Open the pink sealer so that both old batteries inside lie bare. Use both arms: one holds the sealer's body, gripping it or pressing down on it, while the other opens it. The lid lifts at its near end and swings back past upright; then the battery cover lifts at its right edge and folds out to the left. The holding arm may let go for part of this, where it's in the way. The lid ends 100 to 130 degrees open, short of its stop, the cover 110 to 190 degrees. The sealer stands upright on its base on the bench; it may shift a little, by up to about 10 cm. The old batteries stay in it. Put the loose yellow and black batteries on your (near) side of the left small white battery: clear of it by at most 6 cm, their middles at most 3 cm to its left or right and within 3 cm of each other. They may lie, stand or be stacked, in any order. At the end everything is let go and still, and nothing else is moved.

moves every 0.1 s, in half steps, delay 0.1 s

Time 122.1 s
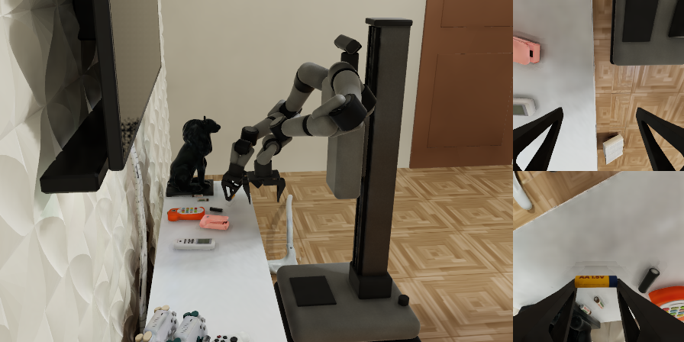C520 R471695725476597504478498403049e532628798 L504674662503600502600497509089e559585611

R466496515501464512490
R467496513499464511490
R463492513498464513490
R464492514500464513490
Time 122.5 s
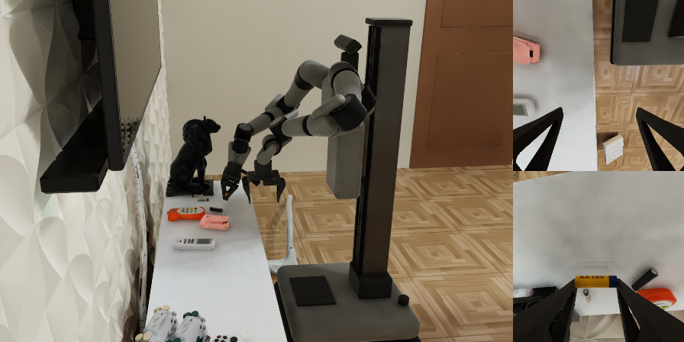C520 R468696726471596497501497400049e530624799 L504674662503600502600497509089e559585611

R467494513501464512490
R468494511499464511490
R469498509499470511490
R474504507498474508490
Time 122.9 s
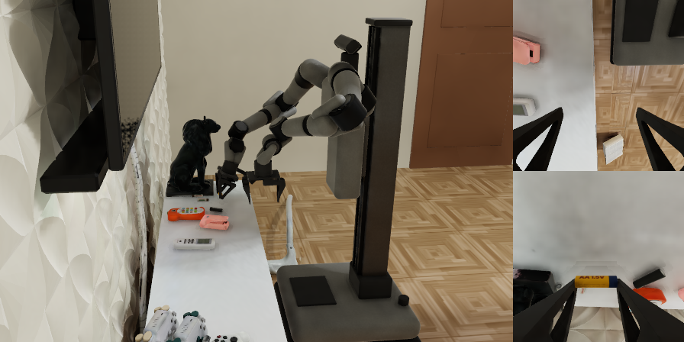C520 R461696730465593489528499404049e528621799 L504674662503600502600497509089e559585611

R486504502498484504490
R489504499
R492506494
R495510497
